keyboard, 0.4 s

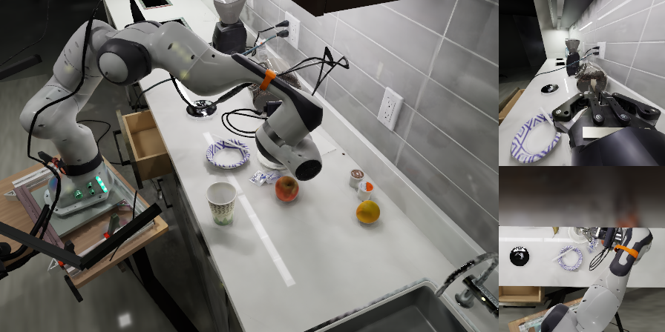R 101 672 980, -13 15 98, 99 0 13, 11. Camera 876, 0 68 73, 100 0 0

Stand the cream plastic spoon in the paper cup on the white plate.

> f24 s2 x11
